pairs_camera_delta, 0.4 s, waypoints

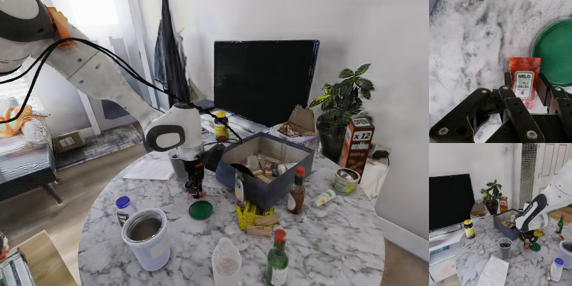R -63 189 796, 8 88 47, -26 47 -84, 34. Camera 572, -8 -88 -48

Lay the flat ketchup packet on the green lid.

position x=+18 y=+11 z=-50 rotation rx=+2.1 ry=+14.7 rz=+7.8 grip=-34
